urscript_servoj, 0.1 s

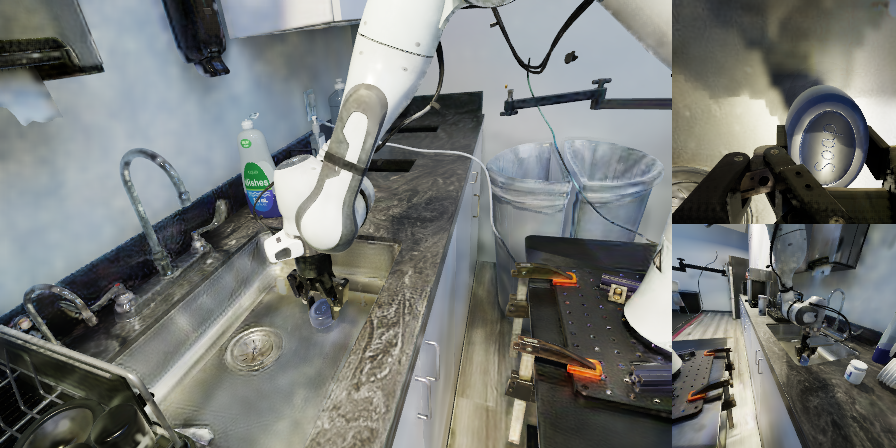R joints -3 45 3 -112 -4 155 -83, 593 14 39, -1 2 -100, -100 9 2, 56. Camera 275 538 569, 39 -80 -46, -92 -37 -14
servoj([-0.0464, 0.7778, 0.0518, -1.9523, -0.0620, 2.7116, -1.4525])
rq_move(93)

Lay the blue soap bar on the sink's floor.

servoj([-0.0275, 0.8145, 0.0290, -1.9188, -0.0834, 2.7226, -1.4483])
rq_move(167)
